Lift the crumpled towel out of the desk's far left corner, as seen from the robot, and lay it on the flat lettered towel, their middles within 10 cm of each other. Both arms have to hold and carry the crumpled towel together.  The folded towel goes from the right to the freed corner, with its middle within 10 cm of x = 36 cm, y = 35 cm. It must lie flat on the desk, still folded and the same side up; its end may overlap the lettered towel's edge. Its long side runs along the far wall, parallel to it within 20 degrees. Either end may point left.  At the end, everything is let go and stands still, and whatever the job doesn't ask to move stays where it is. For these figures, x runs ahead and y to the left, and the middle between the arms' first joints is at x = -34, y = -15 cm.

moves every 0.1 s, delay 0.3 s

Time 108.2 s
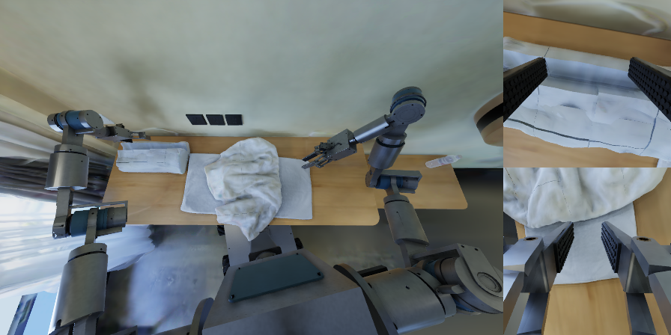C573 R560666302459591493521517596032e624649279 L346687344492594534599503516088e377609240

L504499503e502499501
L503500502501502500505e501499501
L503501502500503500505e502498501
L502504501499503500500e509488506
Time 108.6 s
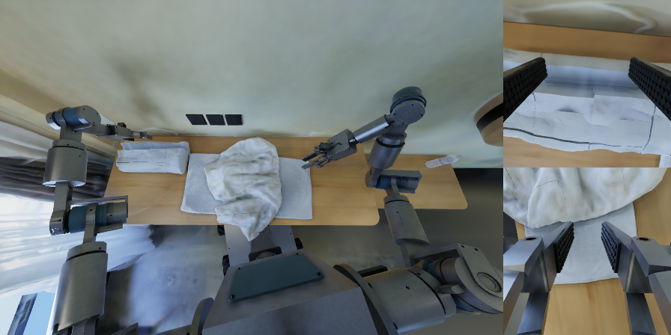C573 R560666302459591493521517596032e624649279 L348687346496594534600501509088e380605243

L505501503500503499500e507491504
L503500503
L502501502500502500500
L502501502
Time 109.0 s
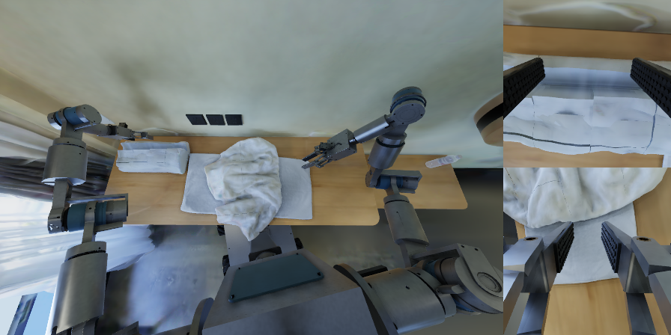C573 R560666302459591493521517596032e624649279 L349688346497594534600502506091e382602244

L502501502500502499500
L502501502
L502501501
L501502501499501500500
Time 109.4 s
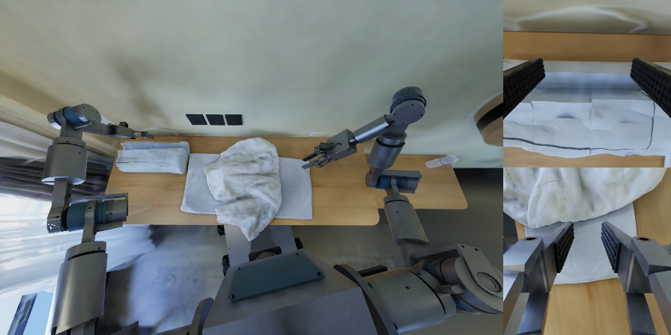C573 R560666302459591493521517596032e624649279 L350687347498594535600501502091e383602244

L501502501
L500502501
L501502501
L501502501499501499500
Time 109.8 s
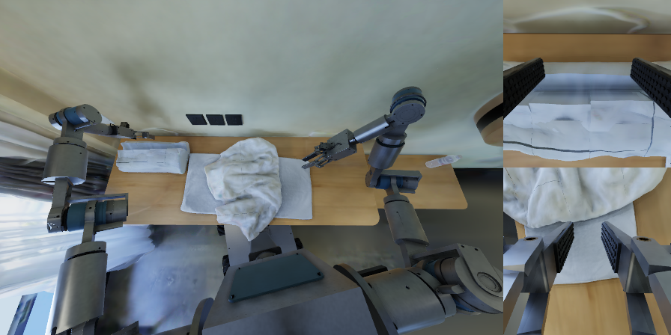C573 R560666302459591493521517596032e624649279 L351688348498593535600501501091e383602244

L501502501
hold
hold
hold
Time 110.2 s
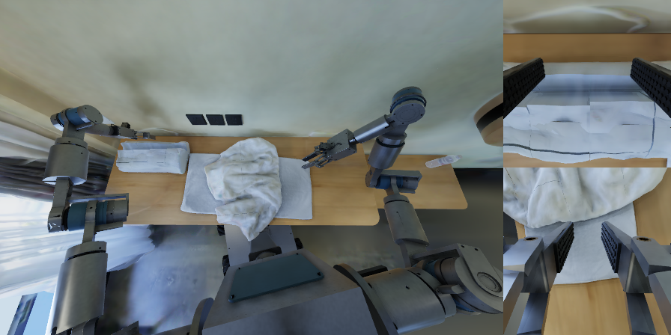C573 R560666302459591493521517596032e624649279 L351689348499593536600501500091e383601244

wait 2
L501504502501500500500
L501508504
L500511505502500500500
L501511506
L501511505502500499500
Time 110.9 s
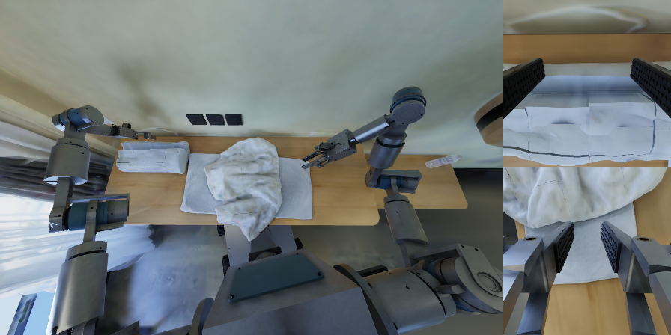C573 R560666302459591493521517596032e624649279 L351690348499593536600501499091e383602244

L501509504
L500506503501500500500
L500506502
L501507502501501500500
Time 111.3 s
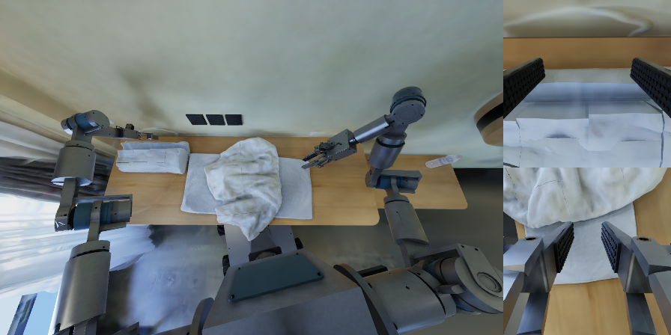C573 R560666302459591493521517596032e624649279 L351694351499592539600501499091e383604244

L500507502
L500506502
L500506501
L500505501500500499500
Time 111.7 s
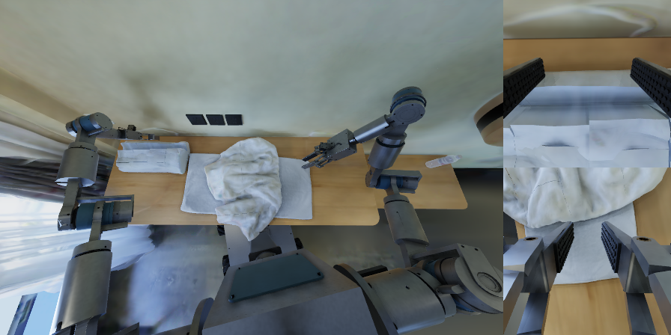C573 R560666302459591493521517596032e624649279 L352697352499592540600501499091e384606244

L500503501
L500503500
L500504500
L500504500
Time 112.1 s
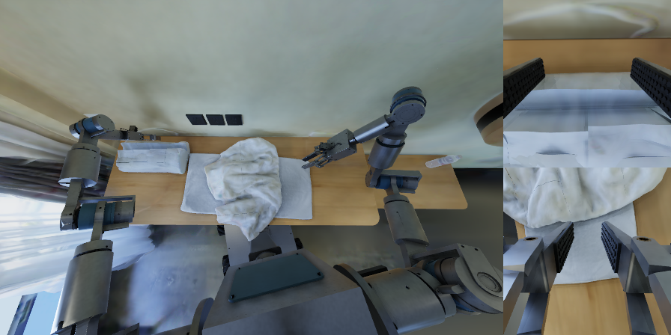C573 R560666302459591493521517596032e624649279 L352699352500591541600501499091e384607244

L500503500
L500503500
L499503500
L499503500
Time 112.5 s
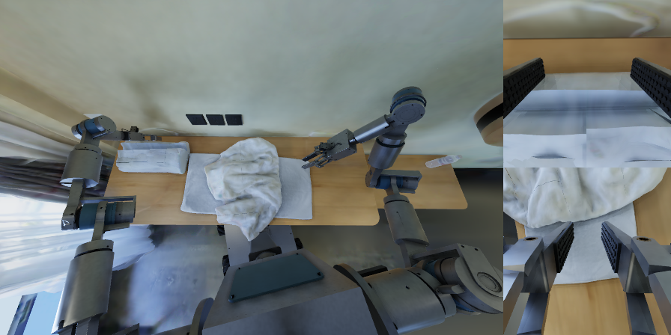C573 R560666302459591493521517596032e624649279 L352700352500591542600500499091e384607244

L499502500
L500502500
L500502500
L500502500
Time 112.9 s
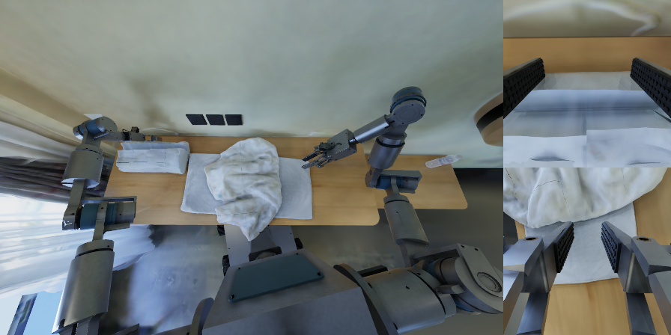C573 R560666302459591493521517596032e624649279 L352701352500591542600500499091e384608244

L500503500
L499503500
L499503500
L500502500
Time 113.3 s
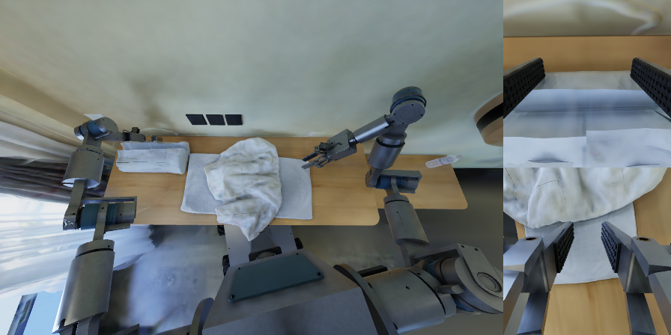C573 R560666302459591493521517596032e624649279 L352702352500591542600500499091e384608244

L500502500
hold
hold
hold
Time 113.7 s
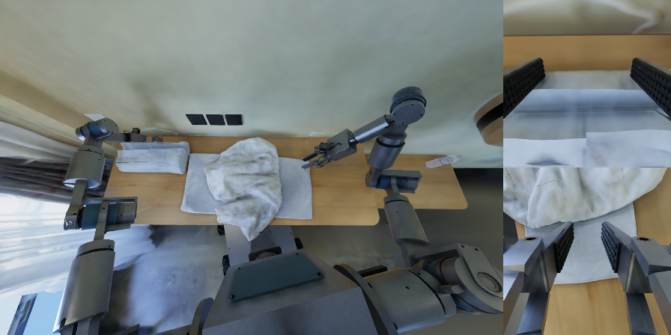C573 R560666302459591493521517596032e624649279 L352703352500591542600500499091e384609244

hold
L500499497
L499498494
L499498492
L500498491e462542468
L500496490e456550462
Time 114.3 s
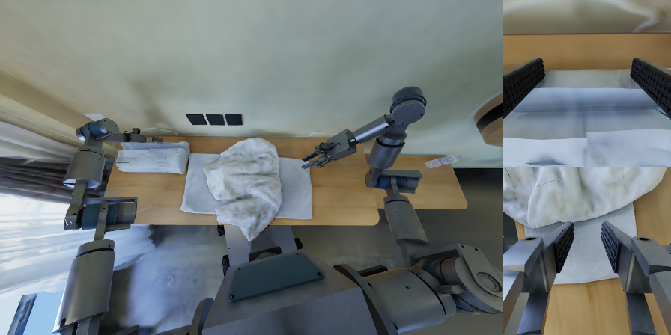C573 R560666302459591493521517596032e624649279 L352704351500591541600500498091e382610243

L499501483e466537467
L498502484e481519479
L499499489e486513484
L498500489
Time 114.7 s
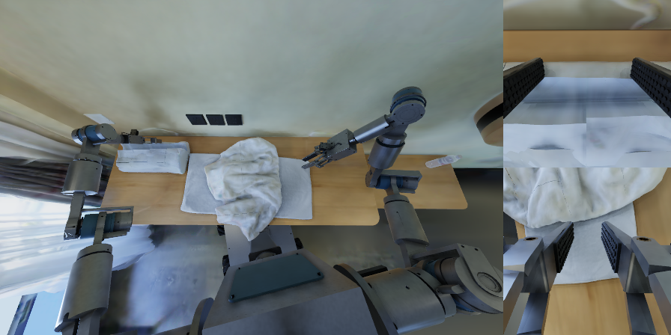C573 R560666302459591493521517596032e624649279 L352702348501591541600500499091e374618236

L499500489e488511485
L500500488
L499502489
L499503493
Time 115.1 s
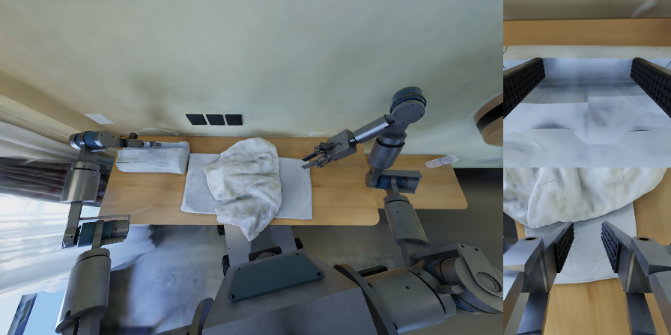C573 R560666301459591493521517596032e624649279 L352701343501591541600500498091e369623230

L500502494
L500501494
L499502493
L500502494
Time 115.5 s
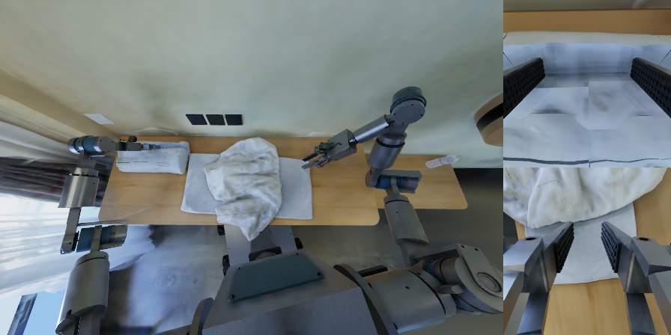C573 R560666301459591493521517596032e624649279 L352702340500591541600500498091e365626226

L500503494
L500503495
L500502495
L500501497
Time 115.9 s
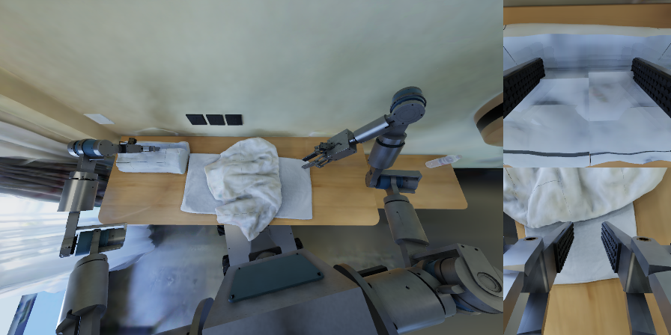C573 R560666301459591493521517596032e624649279 L352702337500591541600501498091e364628224

L499502497
L500502496
L500502496
L500501496
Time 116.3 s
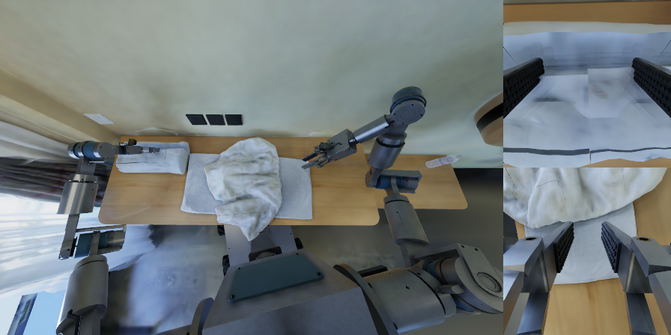C573 R560666301459591493521517596032e624649279 L352703336500591542600501498091e363629222

L500501497
L500502497
L500501497
L500501497
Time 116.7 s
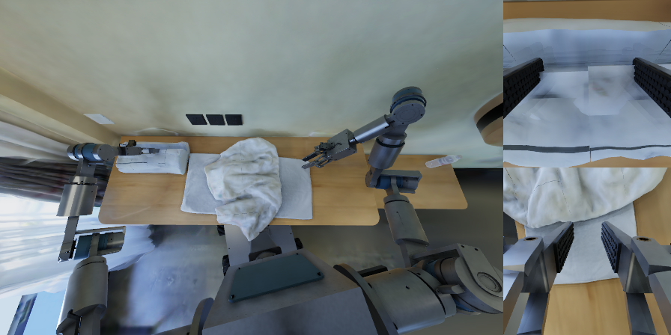C573 R560666301459591493521517596032e624649279 L352703335500591542600501498091e362630221

L500501498
L500501497
L500502497
L500502497
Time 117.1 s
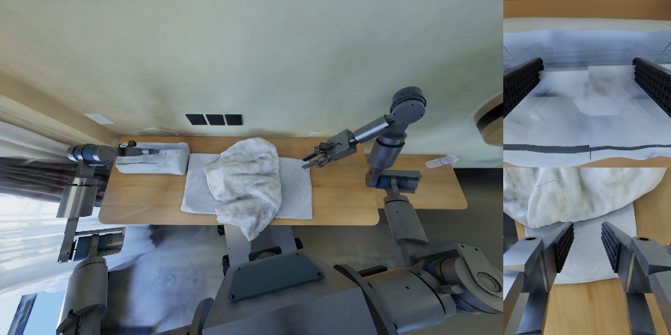C573 R560666301459591493521517596032e624649279 L352703334500591542600501498091e361630220

L500501497
L500501497
L500502497
L500502498
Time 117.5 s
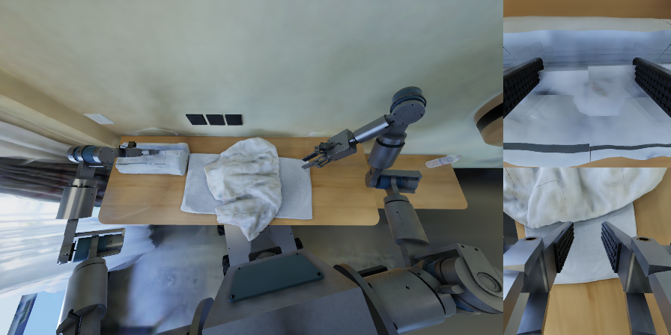C573 R560666301459591493521517596032e624649279 L352703333500591542600501498092e361631219

hold
hold
hold
L500500500
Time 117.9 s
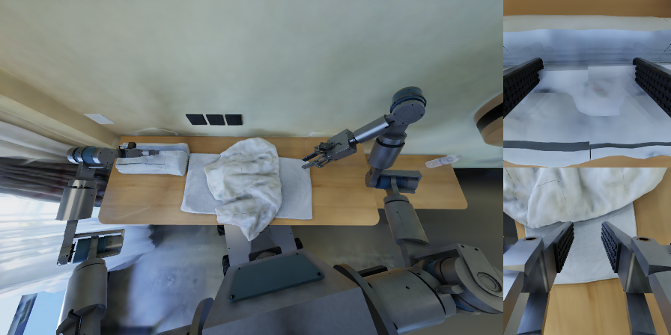C573 R560666301459591493521517596032e624649279 L352703333500591542600501498092e360631218

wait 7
L500495501
L501490502
L501485508
L501481513
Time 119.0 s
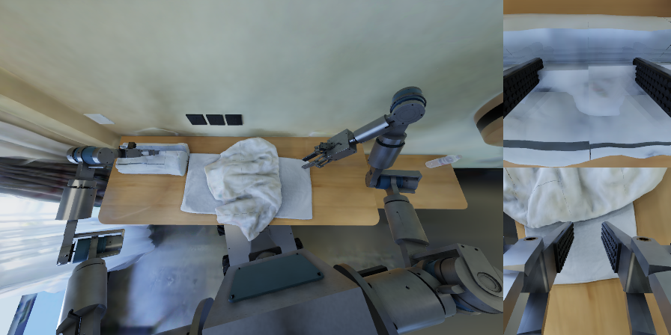C573 R560666301459591493521517596032e624649279 L351703333501591542600500498092e361630219

L501486515
L501495514
L501498512
L501498511
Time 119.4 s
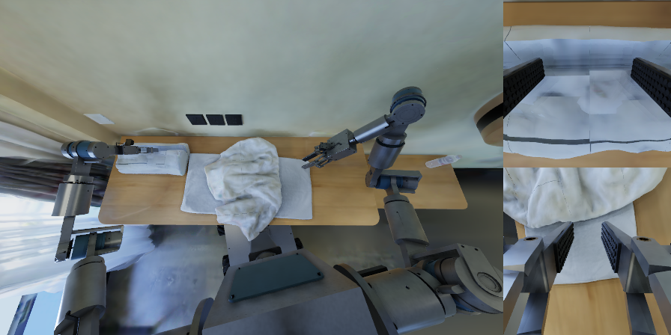C573 R560666301459591493521517596032e624649279 L351699335500591541600500499092e362627222

L500498510
L500498509
L501498508
L501500507
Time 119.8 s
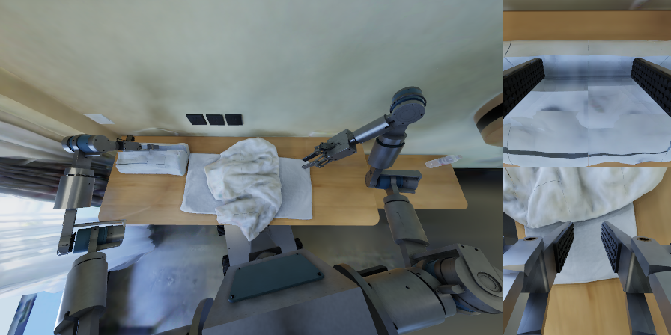C573 R560666301459591493521517596032e624649279 L352699339501592540600500499092e365625227

L500501507
L500502506e505503503
L501501505e504504502
L501501504
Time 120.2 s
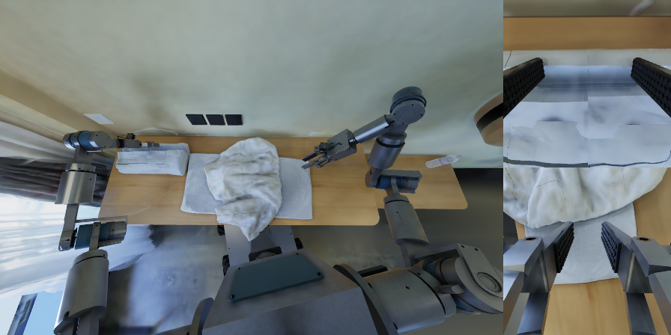C573 R560666301459591493521517596032e624649279 L352699342501592540600500499092e367623230

L500502504
L500501504
L500501504
L500500504
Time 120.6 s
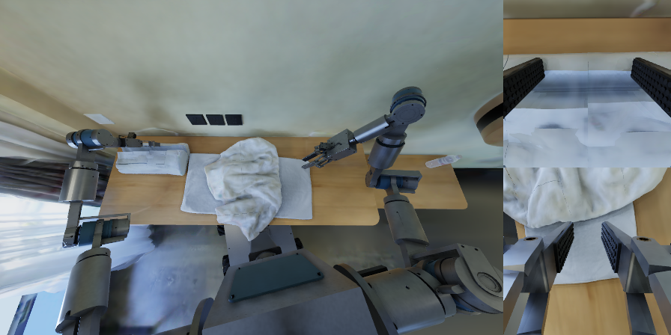C573 R560666301459591493521517596032e624649279 L352700343501592540600500499092e370623232

L500500503e501503500
L500500503e501504500
L501501502
L501502502e499504498
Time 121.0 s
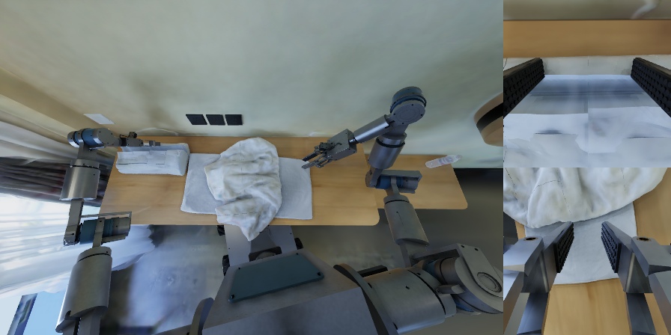C573 R560666302459591493521517596032e624649279 L352701344501592540600500499092e371622233

L500502501
L500501501e498504497
L500501501
L499502501e499505497
